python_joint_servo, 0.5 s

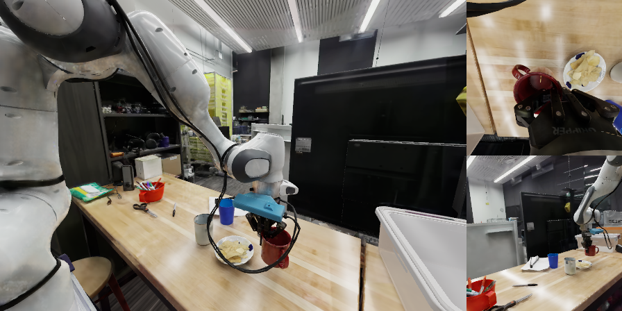R joints -30 7 -1 -132 -1 139 -29, 441 -270 93, -3 0 -100, 4 100 0, 7. Camera -20 -447 481, 82 52 -22, 54 -84 0
arm.servo_j([-0.525, 0.130, -0.020, -2.300, -0.012, 2.424, -0.510])
arm.gripper.move(0.007)

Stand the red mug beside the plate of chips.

arm.servo_j([-0.537, 0.192, -0.018, -2.380, 0.006, 2.592, -0.567])
arm.gripper.move(0.000)
